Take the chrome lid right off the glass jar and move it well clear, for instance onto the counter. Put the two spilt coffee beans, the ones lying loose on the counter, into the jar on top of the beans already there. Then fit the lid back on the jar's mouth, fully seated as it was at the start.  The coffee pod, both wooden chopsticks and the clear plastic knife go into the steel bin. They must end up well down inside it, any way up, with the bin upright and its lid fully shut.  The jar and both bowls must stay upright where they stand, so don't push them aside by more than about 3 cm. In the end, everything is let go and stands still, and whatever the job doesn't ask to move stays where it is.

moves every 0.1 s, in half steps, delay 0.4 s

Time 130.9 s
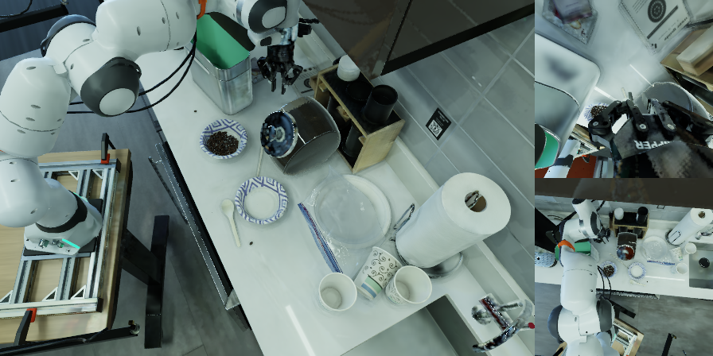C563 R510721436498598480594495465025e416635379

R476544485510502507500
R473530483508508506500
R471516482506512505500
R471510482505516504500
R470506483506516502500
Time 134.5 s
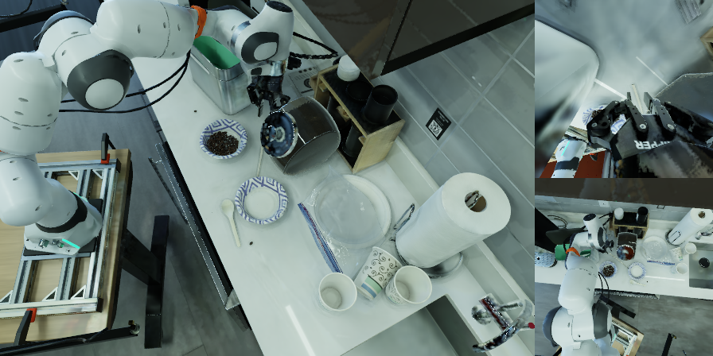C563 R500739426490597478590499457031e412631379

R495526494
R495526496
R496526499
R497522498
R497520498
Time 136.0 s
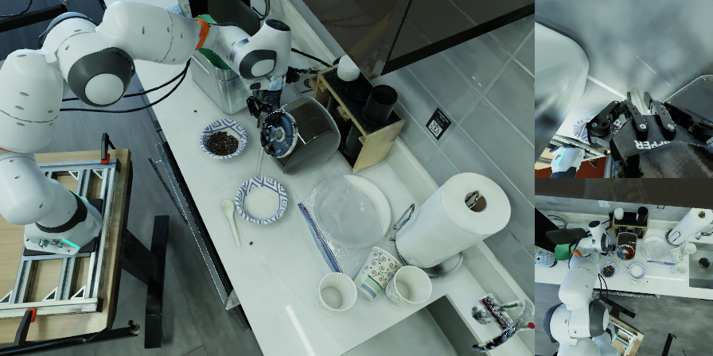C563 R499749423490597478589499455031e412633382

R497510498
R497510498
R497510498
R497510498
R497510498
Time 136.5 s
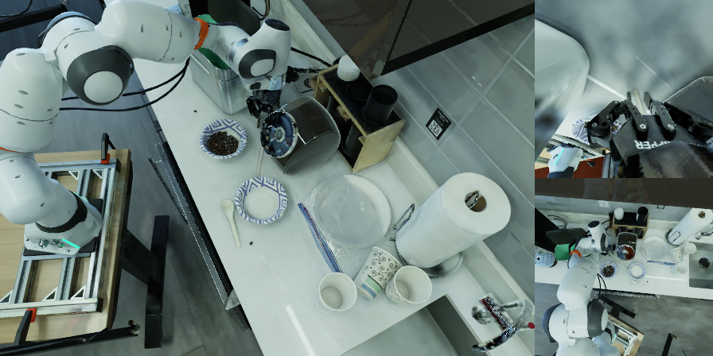C563 R499749423490597478590499457031e411633383

R497510498
R497506498
R497504498
R497504498
R497504498
R497504498500500500483
R497504498500500500483
R498504496500500500487
R500506493
R501506491
R500506493
R500506493
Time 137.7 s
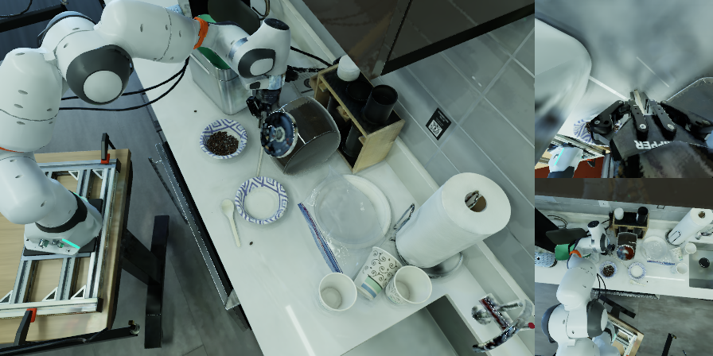C563 R498749424490597478590500457013e411633383

R500506493
R500506493
R500506493
R500506493
R500506493500500500495
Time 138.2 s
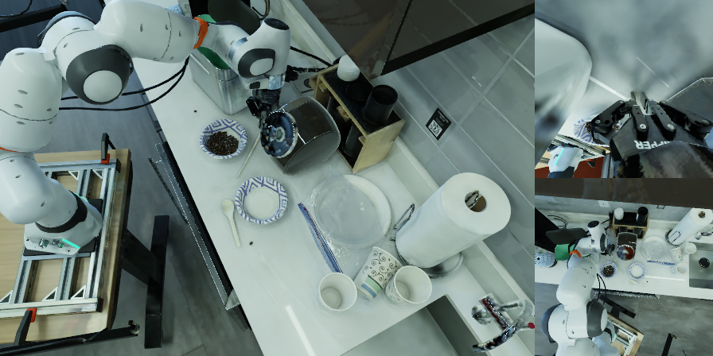C563 R498749424490597478590500457014e411633383

R500506493500500500495
R500502493
R500502493
R500502493
R500502493
R500502493
R500502493
R500502493
R500502493
R500502493500500500491
R500502493500500500491
R500502493500500500494
R500502493500500500495
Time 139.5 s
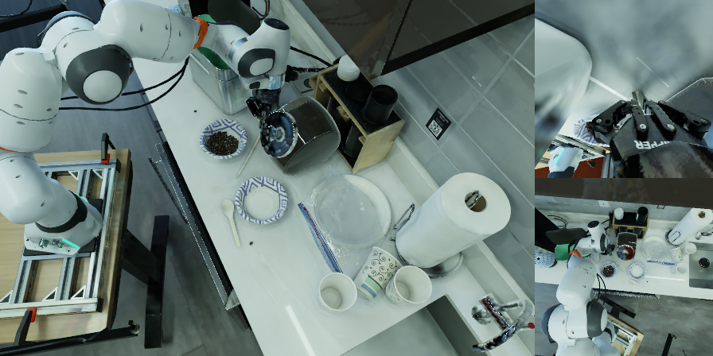C563 R498749424490597478590500457009e411633383

R500502493500500500495
R500502493
R500502493
R500502493
R500502493
R500486493
R502472494
R504454501
R506434512
R508420523e485490507
R509410529e486492509
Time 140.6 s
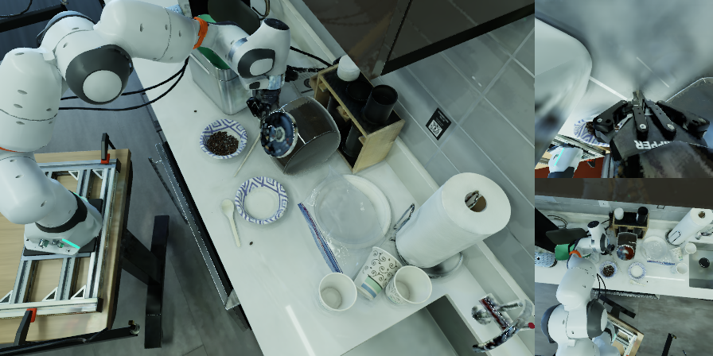C563 R498749424490597478590500457006e411633383

R501420526
R497436520
R493452512
R493460510
R492460507
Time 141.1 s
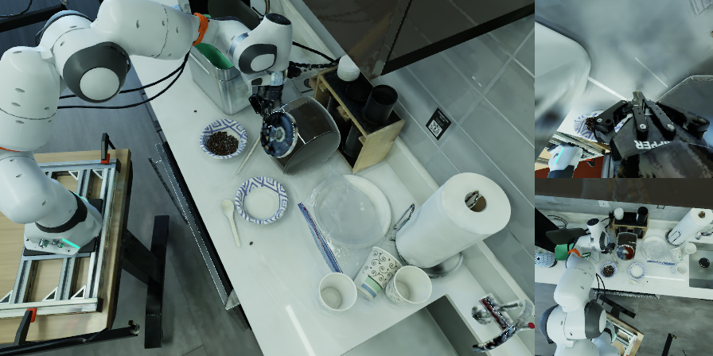C563 R501743425492597479590498457006e410632383

R491462509
R492464507
R492474504
R494486501
R496498499
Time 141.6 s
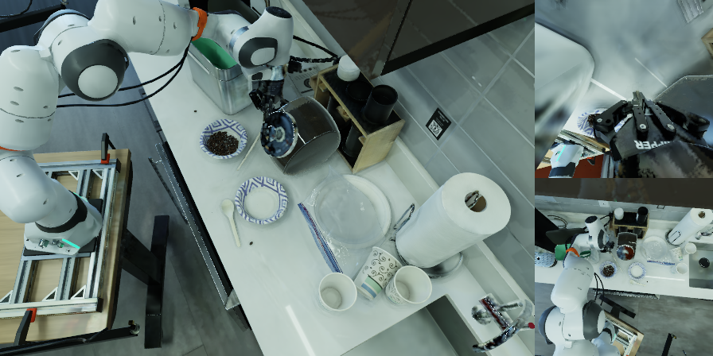C563 R501740426492597479590499457006e409632384

R497504498
R500506497
R500506497
R501506498
R501506498
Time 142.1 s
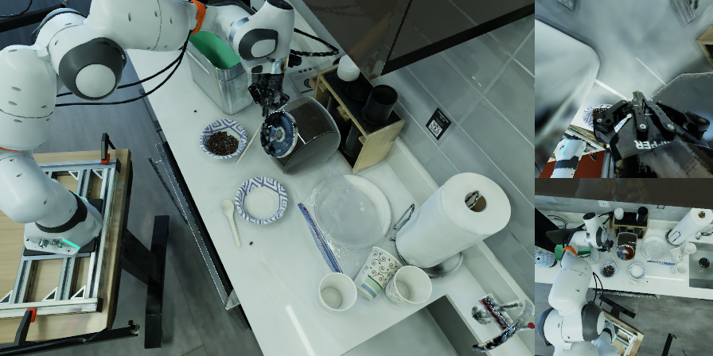C563 R500736427490597478590500457006e409631384

R501506498
R501506498
R503504500
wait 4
R509484514503502500495
R516466526506504499495
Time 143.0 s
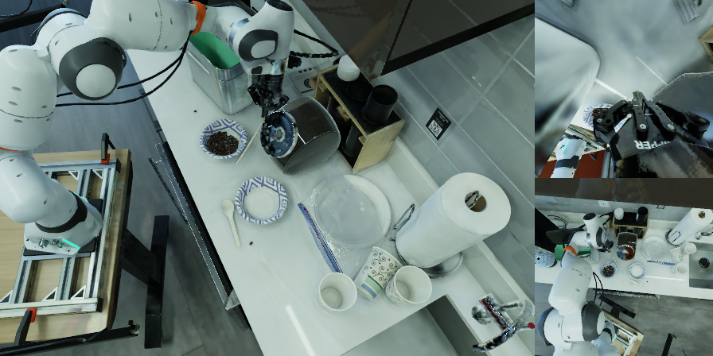C563 R500737427490597478590500457006e409631384

R524446545510504500495
R529430556513506502495
R536424566515506503495
R540424571516506505495
R544418565520508500495
R546412556522512497495
R536414532529518494495
R526416512534524495495
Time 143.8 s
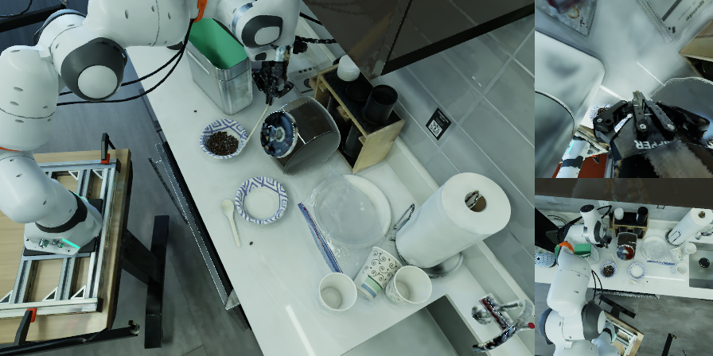C563 R504725436490599487589503455006e410632383

R504424491540522492495e456416445
R485428479547518490495e430390429
R453432473547508483495
R426436469545498476495
R400430474536488467495
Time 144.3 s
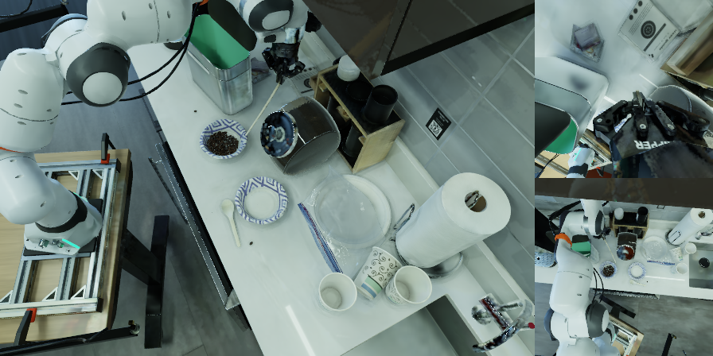C563 R513709442495600509585508448006e409629379

R378426480532482464495
R361416497521474461495
R353408509517470460495
R354404520509466460495
R360402526503464458495
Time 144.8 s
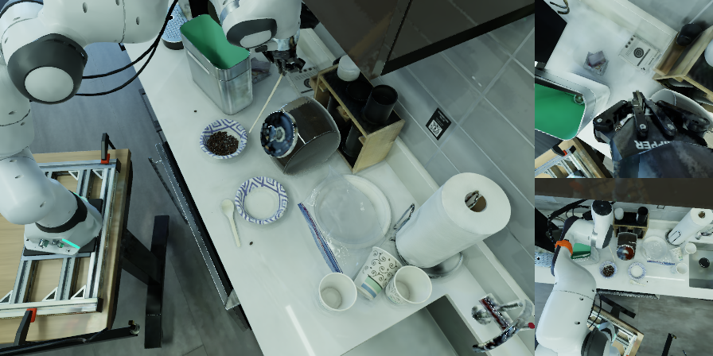C563 R510698439511594531587506451006e397614368

R378414528498468462495
R396426528498470466495
R414440526497474470495
R427448526496478475495
R434452529495480476495
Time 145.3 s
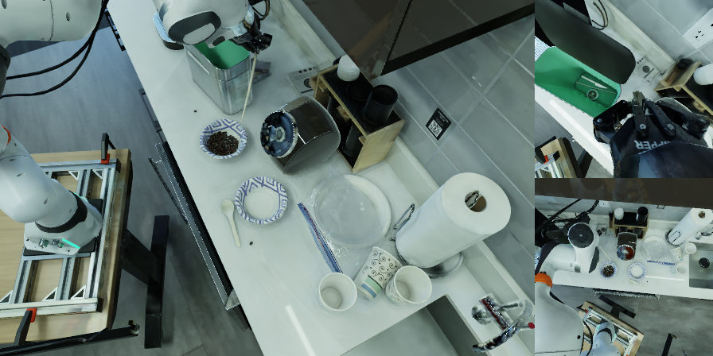C563 R489680445525587542594488469006e377602354

R439452532497480478495
R441450536498480479495
R440450538498480479495
R442450539499480482495
R442450542497478483495
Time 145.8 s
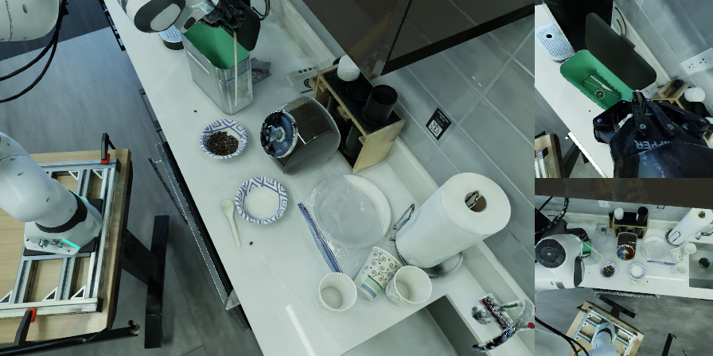C563 R476670452531584545595474483006e367599347

R444450543499478484495
R447450546499478487495
R449450549501478491495
R448452554502478494495
R448460561506474499495
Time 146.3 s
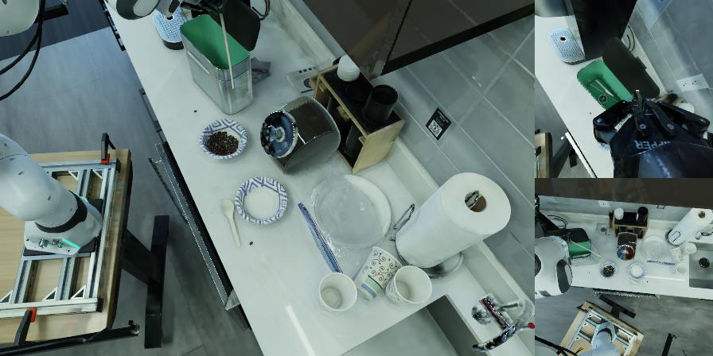C563 R467662460532581550594466494006e363599345

R446468564509472504495
R452496559515468513495
R464524553519468521495
R481550536518470523495
R495566524516472522495
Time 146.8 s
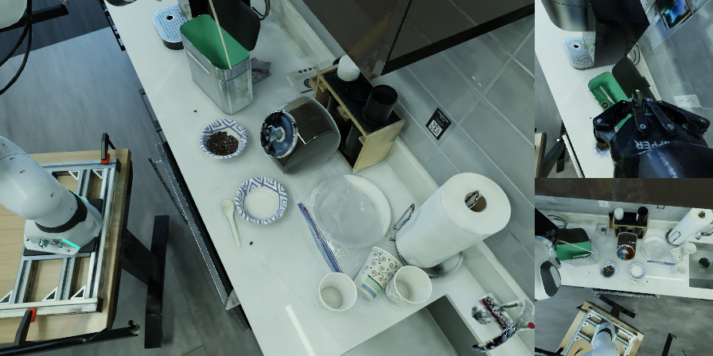C563 R458655469528578557593463506006e363599345

R502572511511476518495
R504572505509478519495
R503570500507480518495
R501566498507480518495
R504564498505480516495
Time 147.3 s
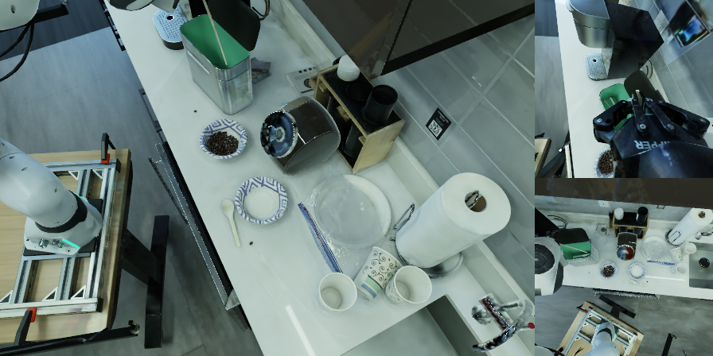C563 R455663474507572569595474518006e367599348

R506564495504482515495
R511566495502482514495
R512564494503484512495
R510544500503488510495
R510538500501490508495
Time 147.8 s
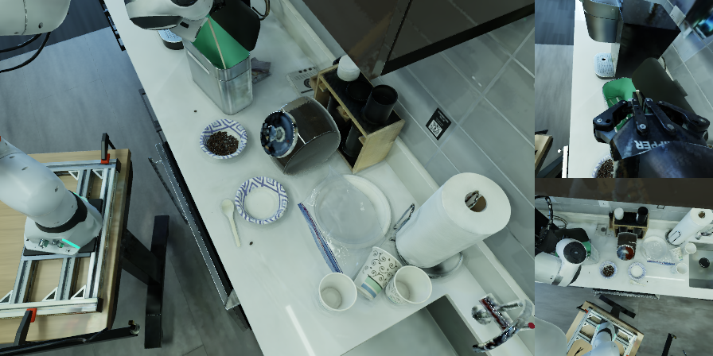C563 R457678471492569572595483527006e372601353

R508532503501490508495
R506528502501490508495
R508526503501490508495
R508524503501492506495
R505520504501492506495
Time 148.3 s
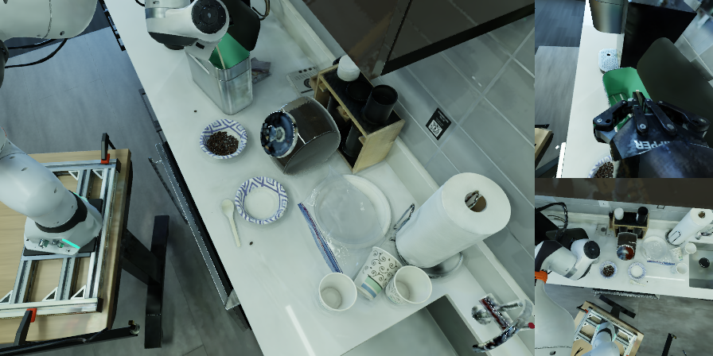C563 R459688469484568572594487532006e377602358

R501512506501494506495
R501510506501494506495
R502508504501494506495
R502506504499494504495
R502506504499494504495
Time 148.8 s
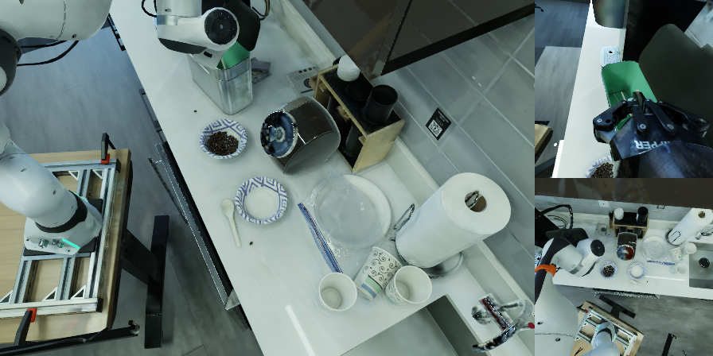C563 R460694468481567571593489535006e380604361

R501506506499494504495
R499504504500496503495
R499502504
R496500505
R496498505
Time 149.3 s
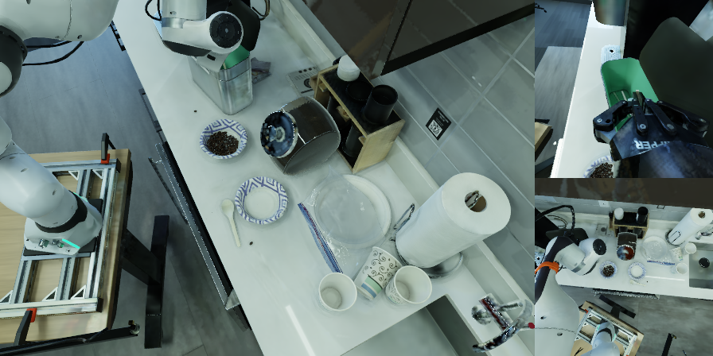C563 R461695467479567571593490537006e381604362

R496498505502496504514
R496498505502496504510
R498498503500498503509
hold
hold
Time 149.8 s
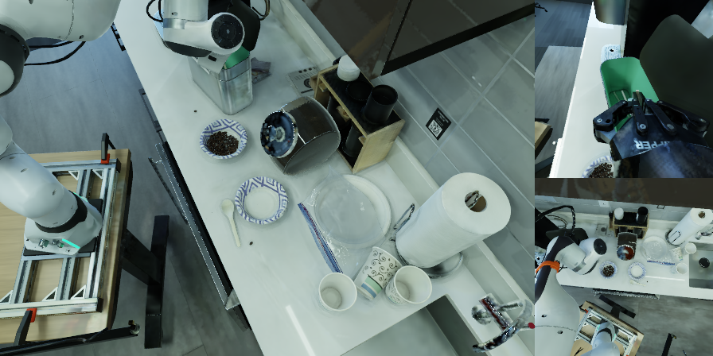C563 R461696467479567571592490537007e382605363

hold
hold
hold
hold
hold
